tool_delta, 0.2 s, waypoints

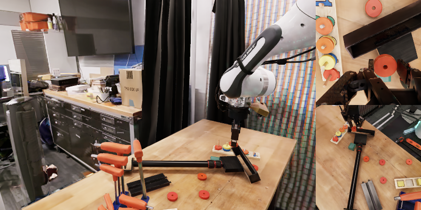R 318 360 727, -1 100 1, -40 1 -92, 35. Camera 475, -1 25 97, 100 2 0

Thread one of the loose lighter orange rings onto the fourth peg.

R490451507499502500465
